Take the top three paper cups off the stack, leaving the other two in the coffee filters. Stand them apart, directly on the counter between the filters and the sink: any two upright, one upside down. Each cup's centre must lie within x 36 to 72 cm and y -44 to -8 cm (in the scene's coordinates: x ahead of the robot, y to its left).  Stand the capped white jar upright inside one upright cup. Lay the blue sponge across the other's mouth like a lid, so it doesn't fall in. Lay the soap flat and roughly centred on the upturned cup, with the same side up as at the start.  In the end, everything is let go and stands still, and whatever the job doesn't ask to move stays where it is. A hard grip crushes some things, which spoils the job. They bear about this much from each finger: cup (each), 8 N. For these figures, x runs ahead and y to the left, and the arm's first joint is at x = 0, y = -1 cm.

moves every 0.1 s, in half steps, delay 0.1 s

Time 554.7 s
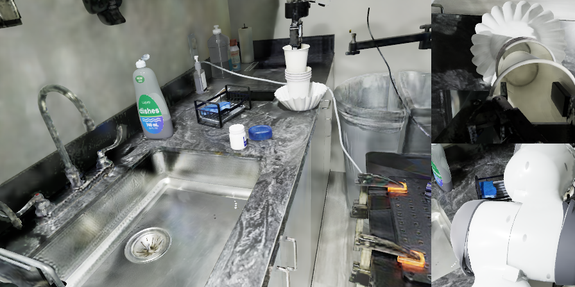C528 R561560505497600500465499406054e586462391

R486418424498504493500
R480464407498504493500
R481500394498504493500
R493508417498504493500
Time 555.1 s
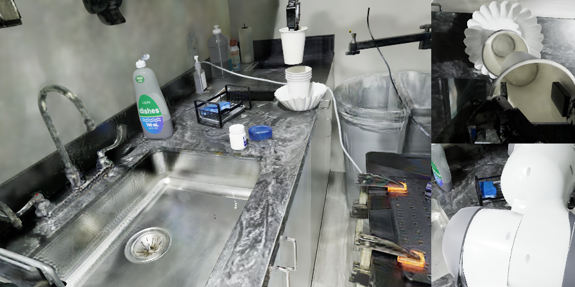C528 R557548498498600500465499406054e590456385

R492510418501504496500
R490510417503506497500
R484510406503506497500
R479510397503504497500
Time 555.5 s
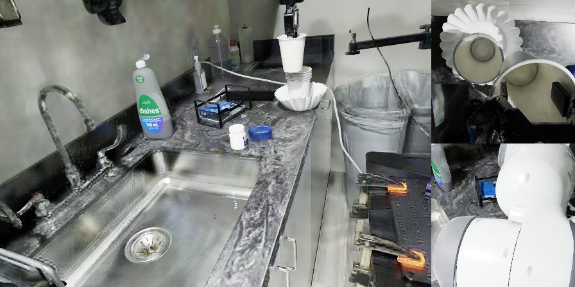C528 R553552487499600498465498406054e593453379

R476510395
R476510395504504498500
R483530410504504498500
R491550425504504498500
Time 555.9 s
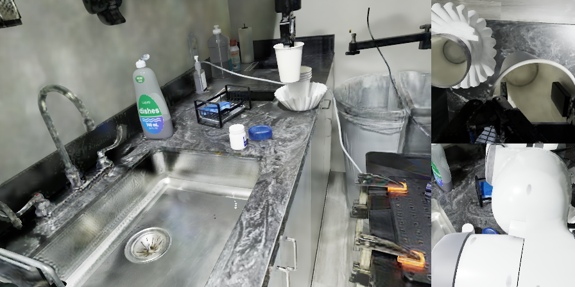C528 R548555473499600498465498406054e597450373

R500560442504504498500
R505572463506504497500
R508578477506504497500
R507584490506504497500
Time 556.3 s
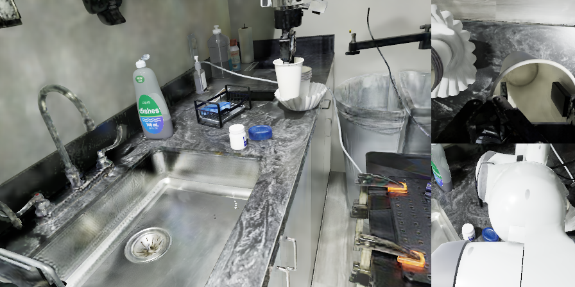C528 R546566465499600498465498406054e598449371

R504562496
R500558500
R496552502
R496548502
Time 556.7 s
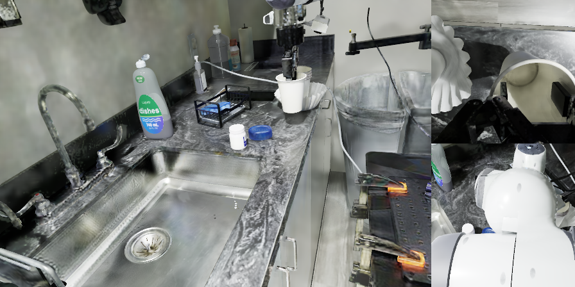C528 R547576464500600500464500407054e595450373

R499544501
R499538501
R500530503
R500522503
